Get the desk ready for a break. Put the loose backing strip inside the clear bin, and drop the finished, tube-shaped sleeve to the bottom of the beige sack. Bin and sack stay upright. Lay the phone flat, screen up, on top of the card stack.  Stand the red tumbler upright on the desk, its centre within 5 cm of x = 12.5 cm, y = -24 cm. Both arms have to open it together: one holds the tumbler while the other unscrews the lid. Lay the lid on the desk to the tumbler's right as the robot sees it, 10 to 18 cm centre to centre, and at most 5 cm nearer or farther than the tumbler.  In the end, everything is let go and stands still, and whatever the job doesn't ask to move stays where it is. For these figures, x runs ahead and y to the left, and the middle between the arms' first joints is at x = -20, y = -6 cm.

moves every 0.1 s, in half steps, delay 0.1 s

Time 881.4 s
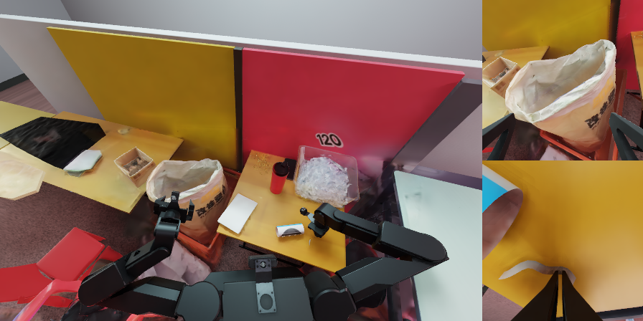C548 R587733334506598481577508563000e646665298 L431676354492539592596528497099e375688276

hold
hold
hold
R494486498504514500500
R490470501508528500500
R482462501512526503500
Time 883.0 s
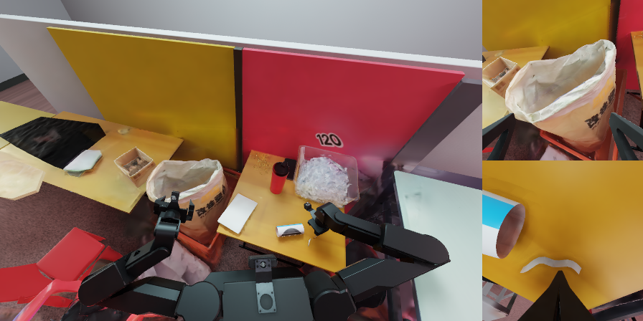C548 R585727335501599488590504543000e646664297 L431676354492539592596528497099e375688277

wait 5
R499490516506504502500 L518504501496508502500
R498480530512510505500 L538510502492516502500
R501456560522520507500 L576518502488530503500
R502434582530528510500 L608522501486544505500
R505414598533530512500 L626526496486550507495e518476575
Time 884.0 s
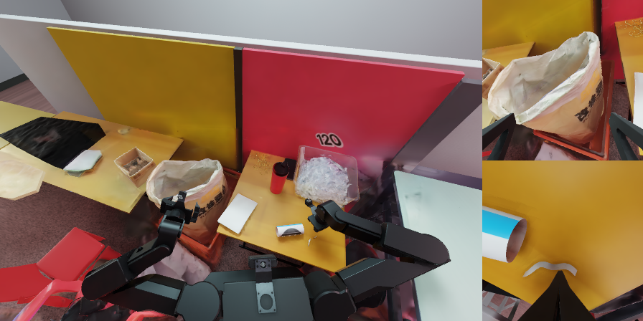C548 R584722341499600498593502537000e646663296 L440681355504547588594528481099e376687282

R507408598531528514500 L631530491486548507495e526466581
R515402599527528513500 L631538485483548511494
R519400595523526513500 L637546483482550509500
R525398599521522513500 L633546481486546507500
R531400600517520511500 L631554479484544507500e561472603
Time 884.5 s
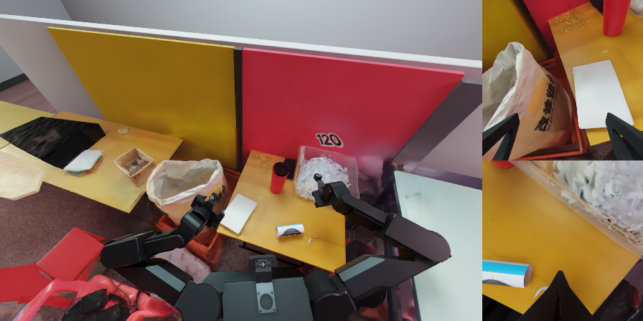C548 R586699366492597525598503519000e642656298 L475689353537560571575527439091e386682307

R547414606514516509500 L632560473482544507494e571470600
R556426613510512504500 L623550474486542509494
R572462618504512504500e468476538 L627548474486542507494
R578496622498508500500e463484554 L627554480482538505500
R581532606492510498500 L625556484480536505500
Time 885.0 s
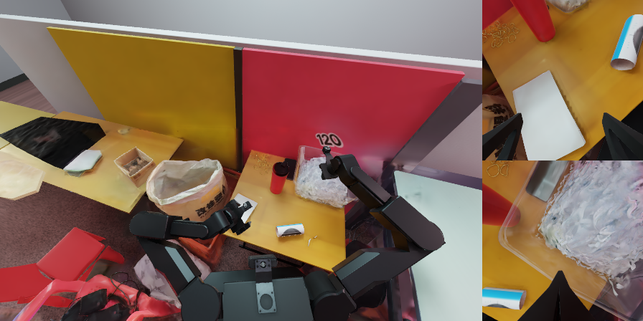C548 R596684391492594533598502519000e635650306 L507702346555570545544520413082e406680332

R575548596492510498500 L623554484480534505500e606516581
R562546571494508498500 L617552484480530503500e605520569
R553540559496510498500 L613552486480530503500
R540528540498506498500 L597548489480524503500
R533524530498506498500 L582540496482518503500
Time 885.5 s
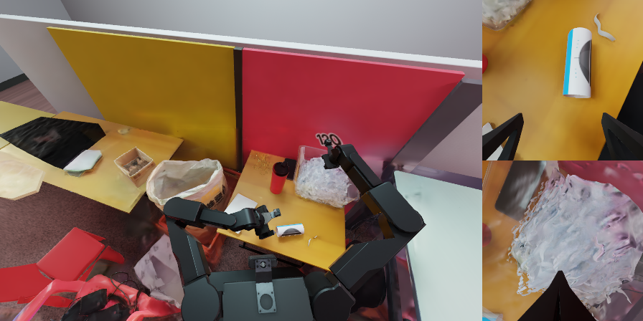C548 R606693407494596528598501518000e630651316 L533713340563576518518509402082e427685348

R523514515500506500500 L558526499488512501500
R518508509500506500500 L542520504490506501500
R516504505498504500535 L520514503494504502500
R516506505498504500535 L510508504
R516506505500506500524 L504506502
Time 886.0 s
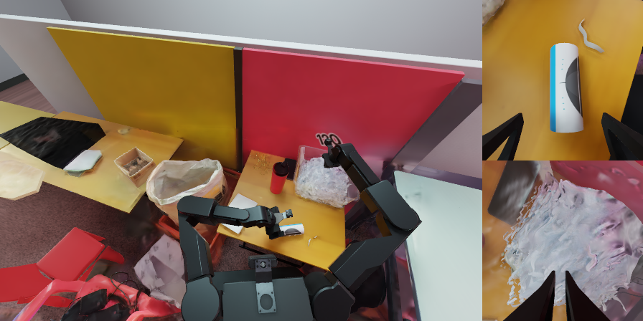C548 R607694409495596529598500517020e629652319 L544717340563577507508502400082e438689353

R514508503500506500506 L504506502
R510506501 L504506502
R508504500 L504506500
R508502500 L504506498
R506502500 L502504498
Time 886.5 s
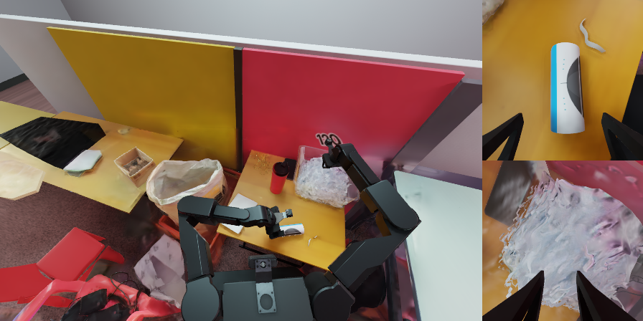C548 R608695410496596528599500516035e629652319 L544718340563578506508501400082e439689353

hold
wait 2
L514518497
L528538493
L534558492
L530562492
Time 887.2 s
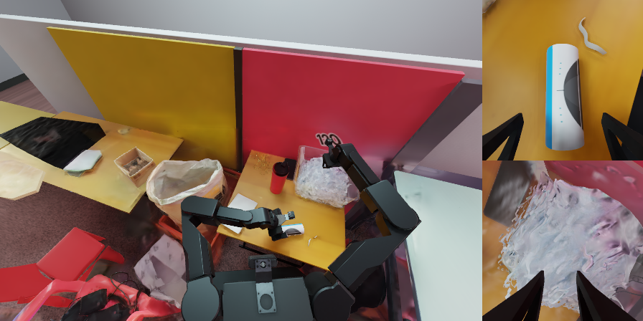C548 R609695410496596528599500515035e629652319 L549724338563577506508501400082e442692354

L510550501
L492536504
L490514509
L490504507
L490498509500496500460
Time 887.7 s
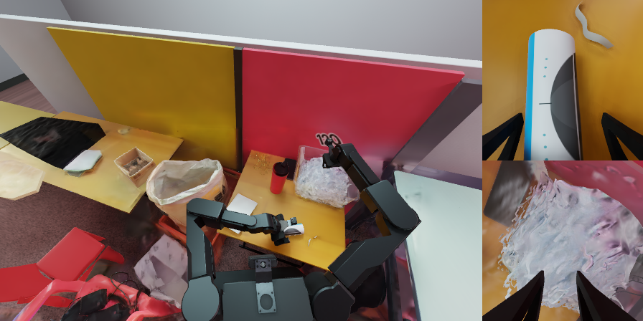C548 R609695410496596528599500515035e629652319 L551732337563578504507500400082e446697355

L490498509500496500460
L492498510502496498471
L492498510502496498491
L492498506502498500492
L496498502500500500492
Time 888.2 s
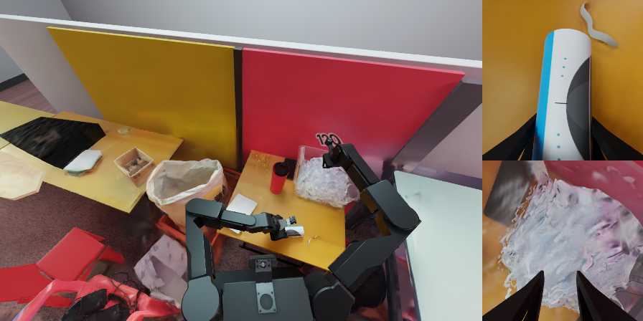C548 R609695410496596528599500515035e629652319 L550732338563578505508500400047e445697355

hold
hold
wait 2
L492472498
L486444497
L484432499
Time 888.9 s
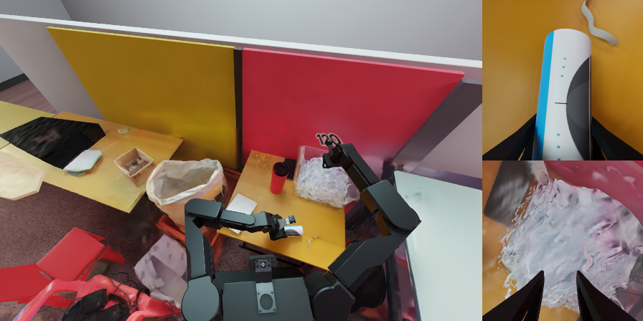C548 R609695410496596528599500515035e629652319 L549730339562579504509498400047e444696354

L484436499506502496490
L488468495
L496484496
L500494492
L500494492
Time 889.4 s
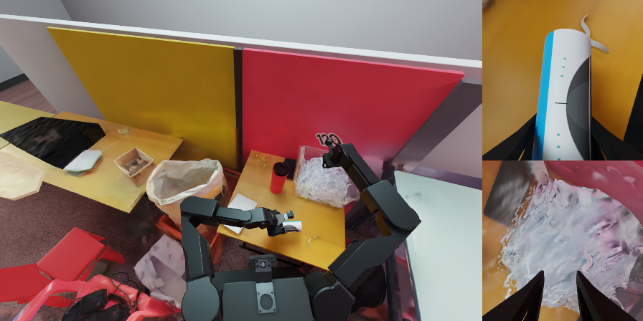C548 R609695410496596528599500515035e629652319 L546722340563578506510499400046e440692354

L500492492
L502494494
L502496496
L502498496
L502498496
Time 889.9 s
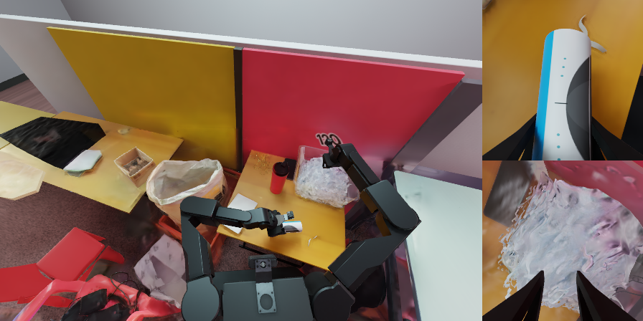C548 R609695410496596528599500515035e629652318 L546721339563578506509500400046e439691353

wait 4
R491494486502492498500 L483494511500496500490
R483488473504482496500 L465490520500494502490
R465482440510466491500 L430476547500486502490
R450468415517454487500 L402466567498480502490
R433474392513442487500 L386458580500476500490
R430486388511438485500 L384456584500472500490
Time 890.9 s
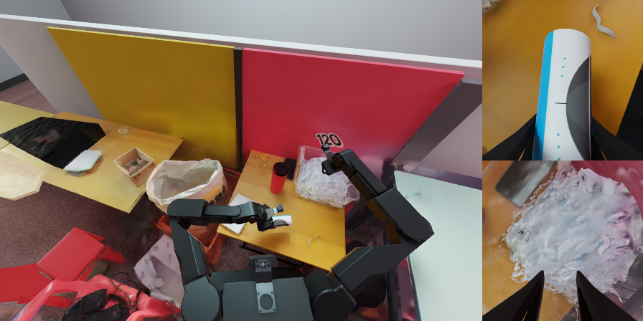C548 R602693396495594534590489543035e636654308 L529715347560579509516499401046e423688346

R428498386509436482500 L383456588500470500490
R432504384507438482500 L383454592500470498490
R438516385503440480500 L381454592498468498490
R444524387501440480500 L377456594500466498490
R450538389495442480500 L375456592500466498490
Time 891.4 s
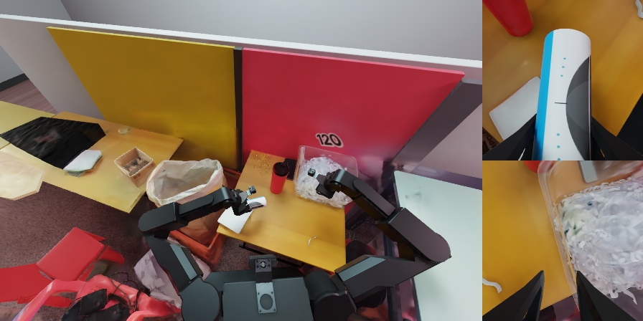C548 R587697368492594532551476582035e644658296 L501705364557580521535500406046e402685330

R453548392493444480500 L373458590498466496490e445472431
R461562394489446479500 L371460590500466496490e453470436
R469574396485450479500 L361466591500464500490
R481586407479458479500 L363478587498464498490
R492594416477462477500 L361482587498462498490
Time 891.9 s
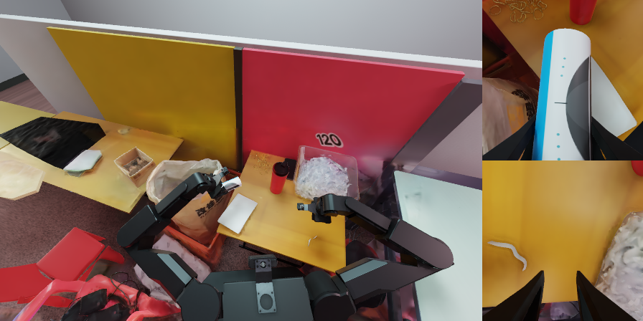C548 R579713345498598519507481598035e646662294 L472695381552579534555500416046e391680316

R499582434479470481500 L358482583500462498490
R501570446483478485500 L356484583500464496490e484480467
R502548466489486489500 L356496579498464496490e487480471
R499534472488488493500 L352504577498462498490
R499516486496492496500 L373514564498468498490
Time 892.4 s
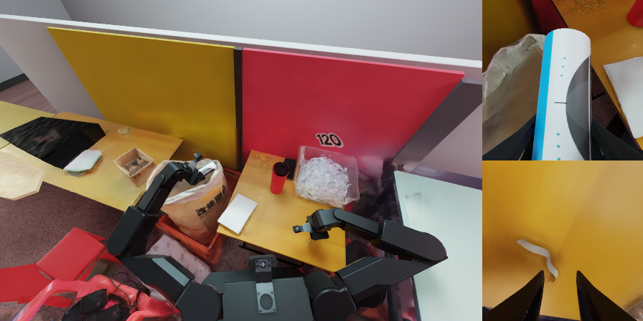C548 R580728334507599507490494599035e646664299 L446691397544577546572501430046e387678310

R498506492 L387518552496470498490
R496500496 L416520536496478500490
R496498498 L435520527496484500490
R496498498 L457518516496488500490e500490494
R496498498 L469516510496490500490e500490494
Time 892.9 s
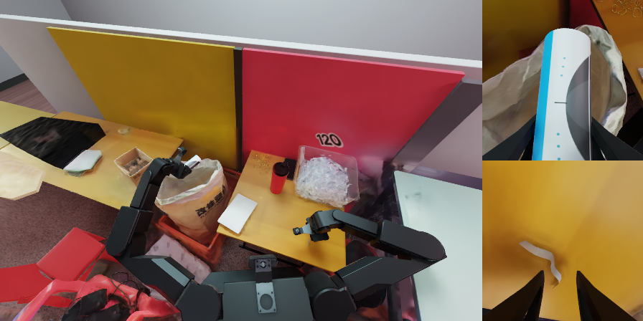C548 R581729333508600506488495599035e646665299 L428692406537577552581501442046e387678310

R496498496 L478510503498494502540
L478506503500494500540
L478506501498494500540
L480506501498496500524
L484504503500496500511
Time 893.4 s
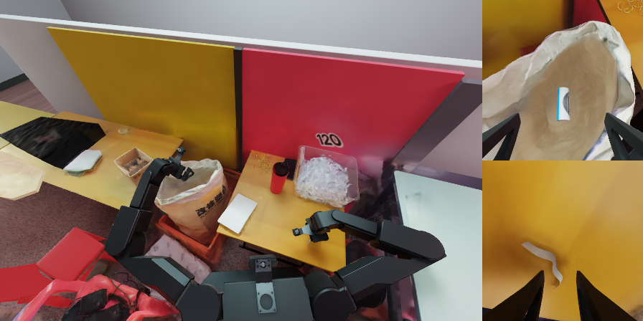C548 R580729333508599506487495599035e645664300 L428693406536577552582501442093e387677310

L488504503
L494504500
L496504500
hold
hold
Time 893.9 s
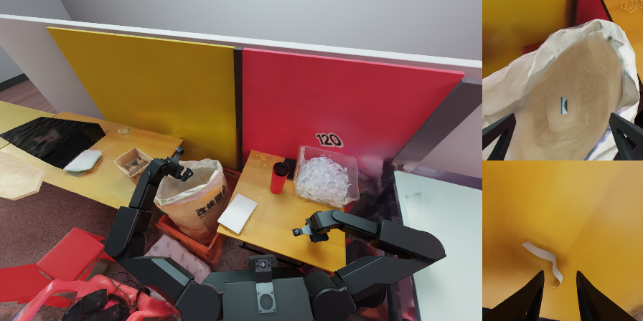C548 R580729333508599506487495599035e645664300 L426693406535578552583500444099e387677309

hold
hold
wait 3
R502506498496498500500
R504510496494496498500
R506512496496498496500
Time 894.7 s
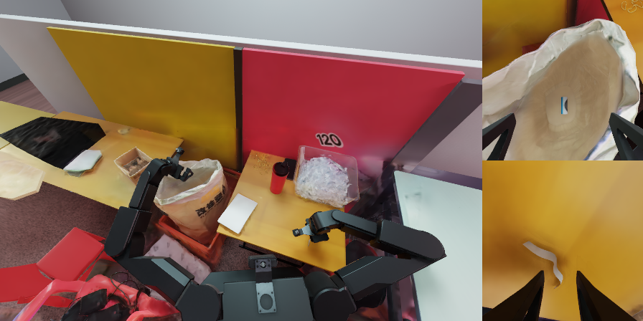C548 R580729332509599506485496599035e645664300 L426694406535578552583500444099e387677309

R506516496494500498495
R506518496494498498495
R506518498
R504518500498500498500
R502518500498500498500
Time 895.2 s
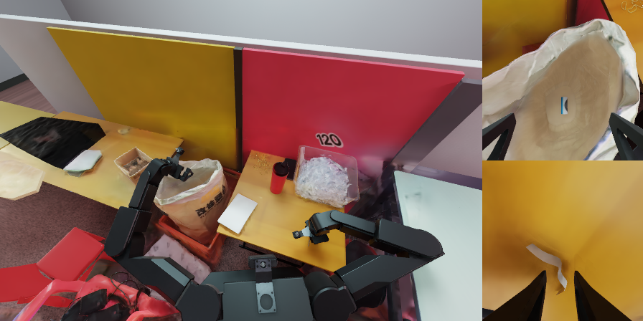C548 R581732332510599503483499598030e645665301 L426694406535578552583500444099e387677309

R502518498
R502516496
R502518494
R502514494e504518504
R502514492e506520504
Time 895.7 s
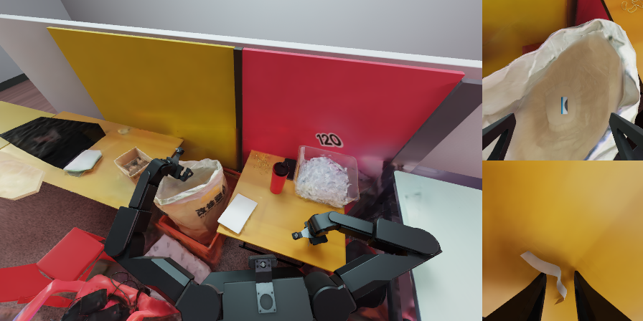C548 R581735332512599504482499598030e645666303 L426694406535578552583500444099e387677309

R500500500500500500500
R500500500
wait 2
R502502500500500500495
R502502500500500500495
R500502500500502502492
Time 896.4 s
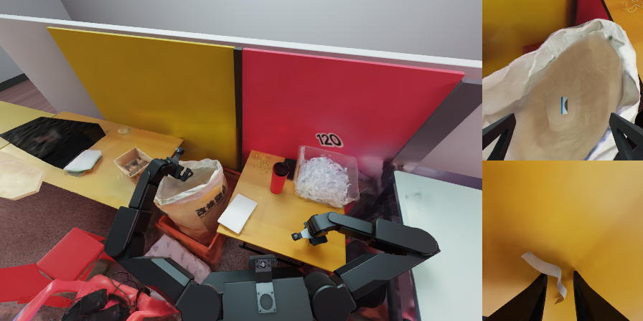C548 R581735331513599504480499598026e645667304 L426694406535578552583500444099e387677309

R500502500500502500492
R500502502500502500492
R502502504500502502492
R500502504500502502493
R502500506500504502494
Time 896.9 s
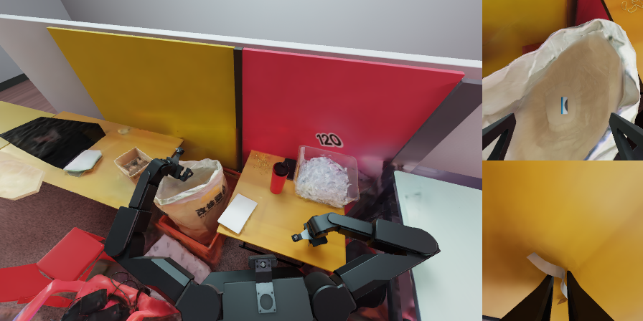C548 R581735330513599504479499598012e645667304 L426694406535578552583500444099e387677309

R504500506500504502495
R504498506500504502495
R504498506
R504498506
R504498506
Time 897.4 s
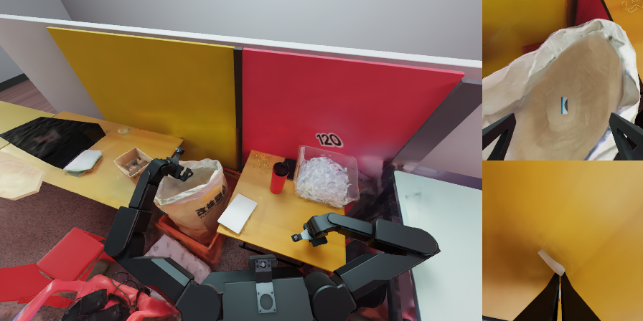C548 R581735330513599504479499598002e645666303 L426694406535578552583500444099e387677309

R504498506
R502484506504506502500
R500472506506506504500
R495466512510506504500
R493470514510508504500
R496482510506504502500
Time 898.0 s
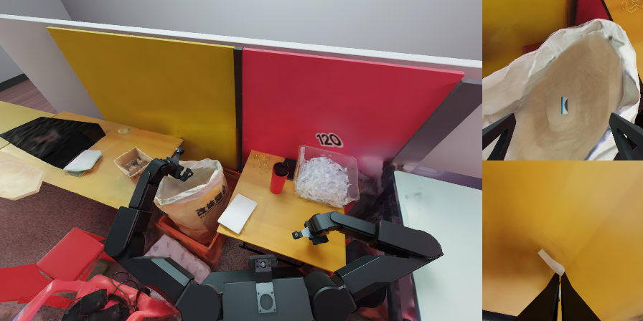C548 R580730332510599506485495599002e645666301 L426694406535578552583500444099e387677309

R500492506
R500496504
R500496504
R500496504
R500496504
R500496504
R500496502
hold
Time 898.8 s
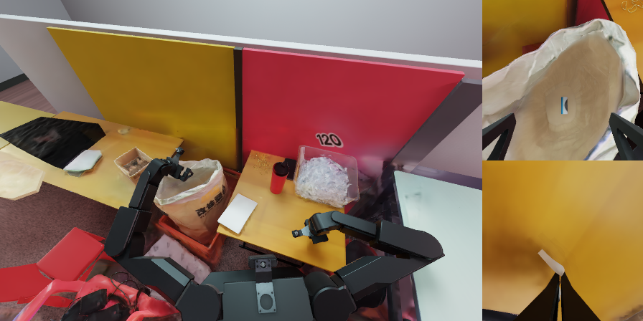C548 R580730332509599507485494599002e646665300 L426694406535578552583500444099e387677309

hold
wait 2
R499486512504502504500
R497470526508506508500
R497440552515514517500
R498420570519520523500
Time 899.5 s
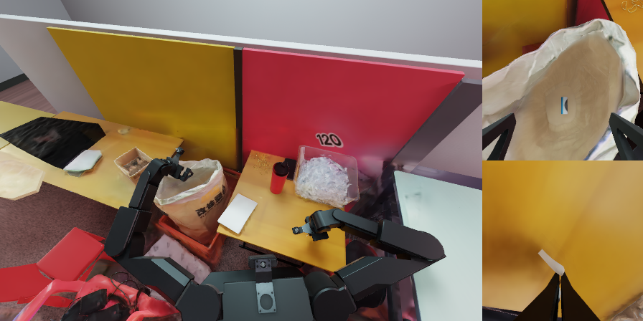C548 R579725336506599510488490599002e646665299 L426694406535578552583500444099e387677309

R504404586521526527500
R509400591519526525500
R519400597517530523500
R521402597513530523500e482460501
R531412604507532520500e475452513
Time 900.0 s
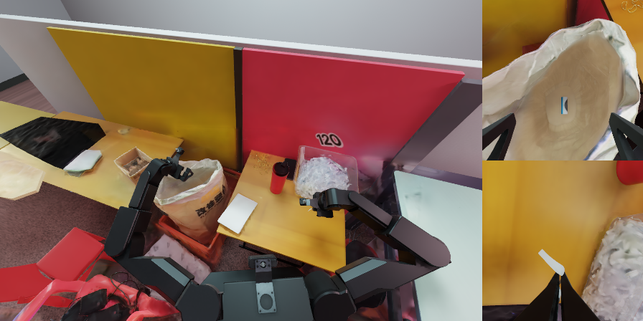C548 R581699358486595527516475595002e645661296 L426694406535578552583500444099e387677309

R545420606503534514500
R556448613495536516500
R562466617489538517500
R570502622483536515500
R574522622483534513500
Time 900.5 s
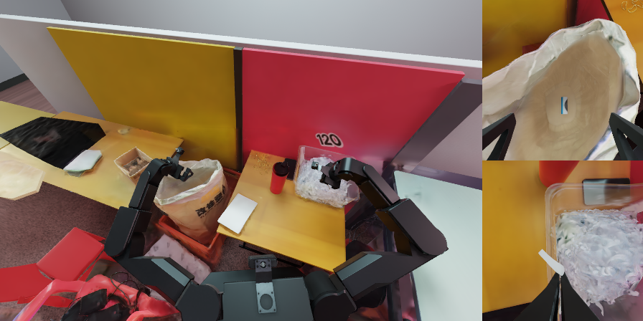C548 R592685382480593530542480588002e639654302 L426694406535578552583500444099e387677309

R568542612483532513500
R563550601483526511500
R548552579488520509500
R541548568490518505500
R526536541492510504500
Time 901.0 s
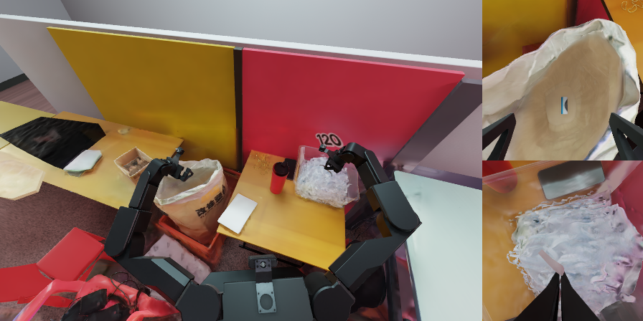C548 R606693406474593524561497579002e630655320 L426694406535578552583500444099e387677309

R518530533494508502500
R505518516
R502514508
R494510502498500498534
R494510502498498498534
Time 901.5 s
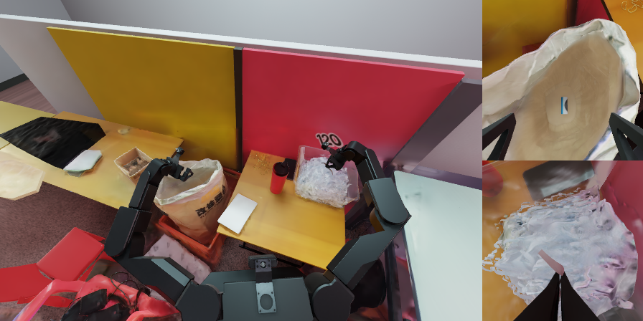C548 R609696410473593523565500576007e627656325 L426694406535578552583500444099e387677309

R494512500498498498522
R494512502498498498505
R494510500
R494510500
R496506500
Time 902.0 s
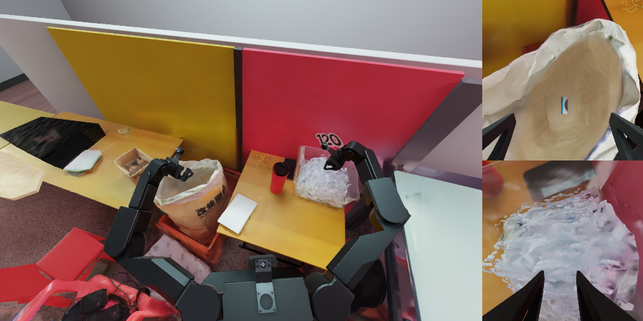C548 R608696410473594523564500577035e627657325 L426694406535578552583500444099e387677309

R500504500
R500504500
hold
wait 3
R488494497498506500508
R478486497498514500508
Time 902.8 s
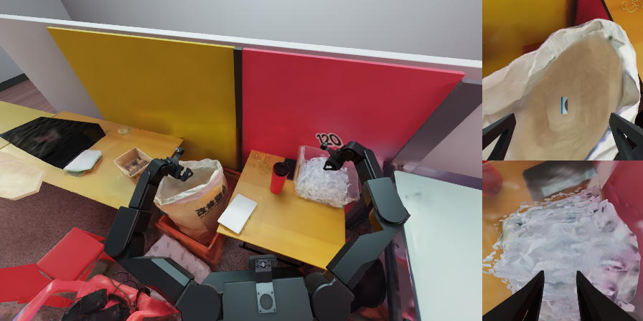C548 R608697410474594522565500576036e627656325 L426694406535578552583500444099e387677309

R442472489498518500520
R417452484500524502516
R389448478498522500524e493468482
R375454478496522498517e478466497
R355454479498522500525
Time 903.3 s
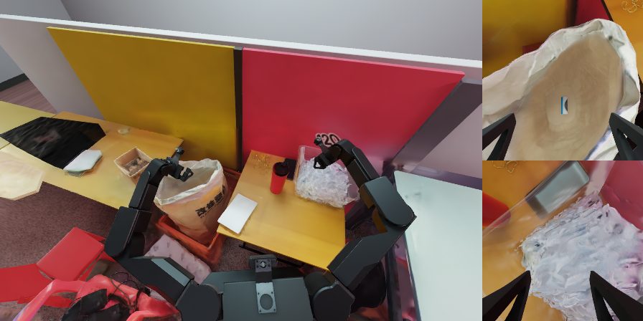C548 R594691409480595525584504553068e624650322 L426694406535578552583500444099e387677309

R353452477496524496518
R353454475494524496521
R357466477492528494513e412454532
R381482480492526494507e416470534
R393488485492520496500
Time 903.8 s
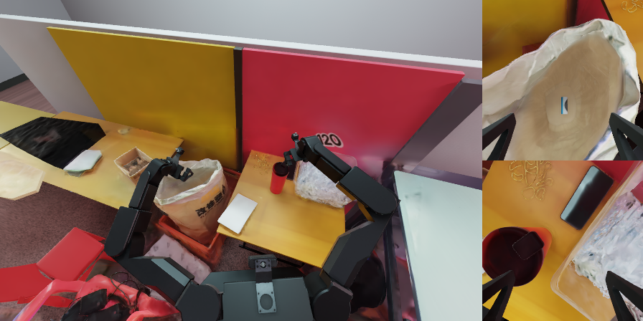C548 R562682406492597524597502524099e607639327 L426694406535578552583500444099e387677309

R430504488490518496500
R452506496494514498500
R486504499496510500500
hold
R508496502
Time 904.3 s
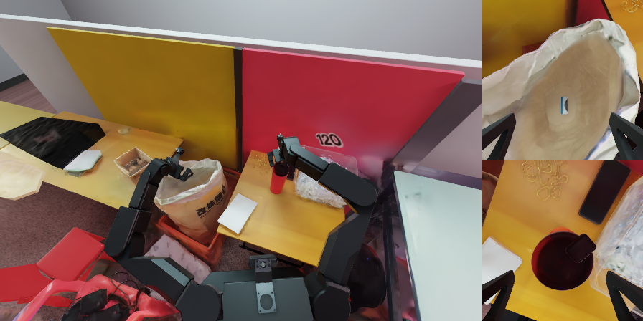C548 R547683404499598520599498513099e594635332 L426694406535578552583500444099e387677309

R504496502
R504496502
R504496500
R504498500
hold
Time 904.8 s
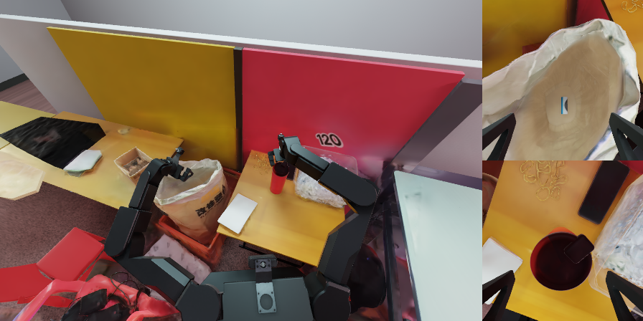C548 R548682404498598520599499512099e594635332 L426694406535578552583500444099e387677309

hold
R502514500
R502532500
R502552498
R502564494496496502500e529538521
R501552490e527536517
R498536492
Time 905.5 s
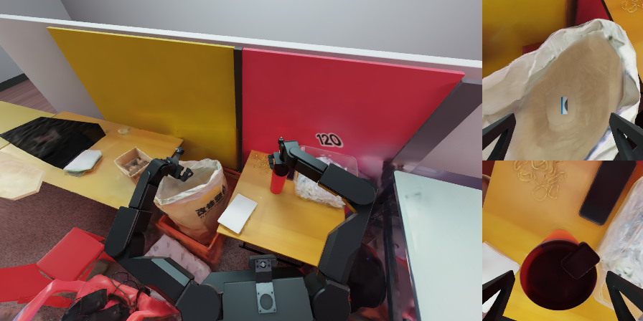C548 R548693405497598518599501510099e596639335 L426694406535578552583500444099e387677309

R496514494
R496502494
R498496496
R500498496
R500498496504498500460
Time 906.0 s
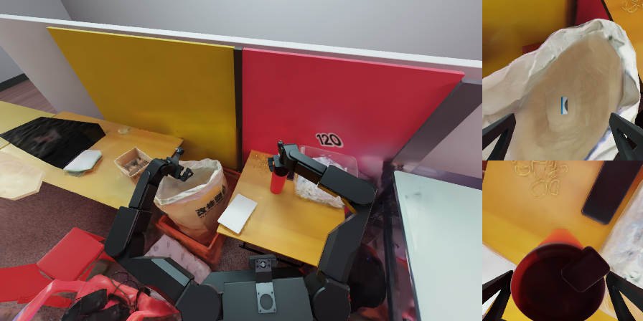C548 R548694404497598518599501511099e598641336 L426694406535578552583500444099e387677309

R500498496504498500460
R500498496500498500460
R500500498500498498460
R500500500500500498460
R500500500500500500460
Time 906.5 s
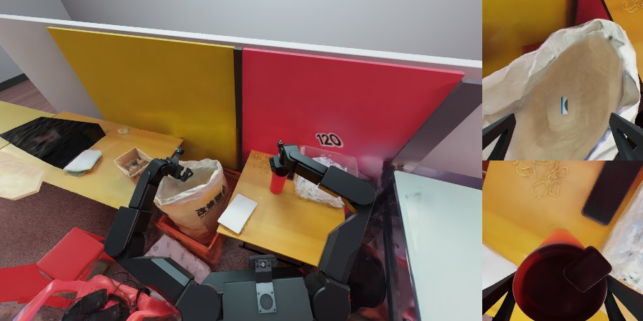C548 R548694404497598519599501512084e598641336 L426694406535578552583500444099e387677309

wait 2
R500478500
R500456500
R500450504
R501444512508504500490
R497462510506502500490
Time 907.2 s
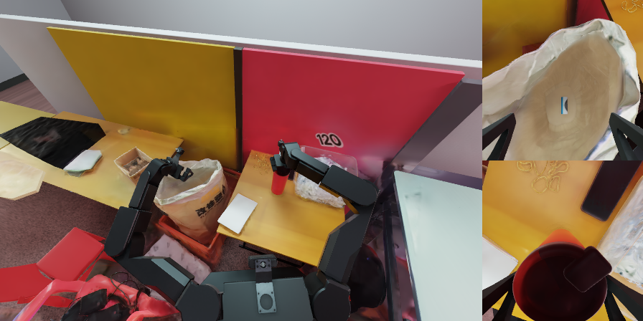C548 R549690403497599517599501513084e598640335 L426694406535578552583500444099e387677309

R494478508
R494486508
R496486508
R496486508
R496488504
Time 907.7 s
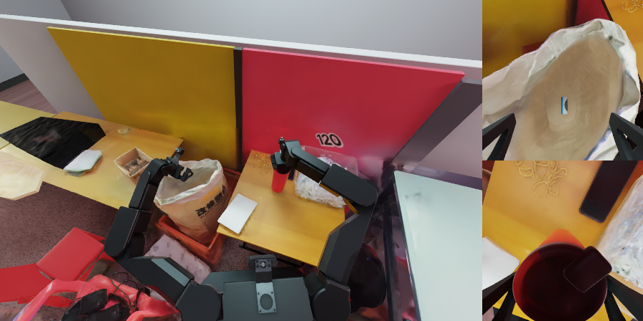C548 R549688403497598518599501512084e598639334 L426694406535578552583500444099e387677309

R498490502
R500492502
hold
hold
hold
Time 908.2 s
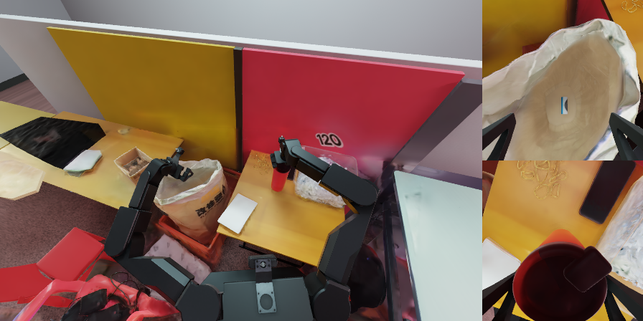C548 R548687404497598519599501512084e597638333 L426694406535578552583500444099e387677309

hold
R495500482 L517498489498506498500
R490502463 L533498476496510496500
R484504421 L571498451496518492500
R480508389498494502490 L602498431497522488500
R490508371498490502490 L622502422501520484500
R497512370498488500490 L632508419503518482500
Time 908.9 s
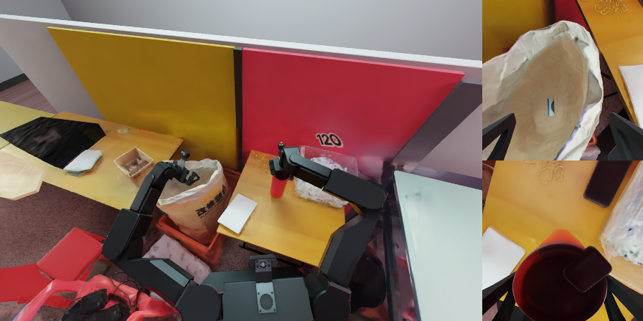C548 R546686390498598520600501509084e601635329 L439693398546575547578491438099e386678307

R501520370498488498490e562516471 L634518415505516482500e491508484
R505522370498486498490e561526479 L634518415509512480500
R506530386498484502490 L633524413509512482500
R513538401498488500490 L635532411509512482500
R514538425498488500490 L637534411511512481500
